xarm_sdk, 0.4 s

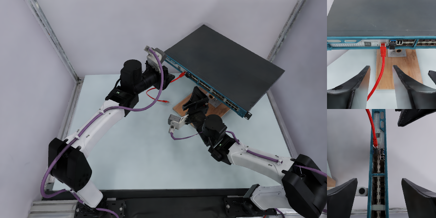R 366 -90 297, 92 39 5, -4 -3 100, 70. L 440 7 350, 67 -73 -12, -74 -67 -1, 34. Camera -124 20 925, 56 2 -83, -2 -100 -3
right.set_servo_cartesian([366.0, -89.8, 297.3, 87.3, -0.9, 113.3])
right.set_gripper_position(683)
left.set_servo_cartesian([439.8, 6.8, 349.5, -174.4, -83.1, -53.1])
left.set_gripper_position(335)

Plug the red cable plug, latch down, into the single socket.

right.set_servo_cartesian([364.3, -91.2, 294.4, 88.1, -0.6, 112.8])
right.set_gripper_position(685)
left.set_servo_cartesian([436.6, 8.5, 362.2, -167.3, -84.3, -60.3])
left.set_gripper_position(343)
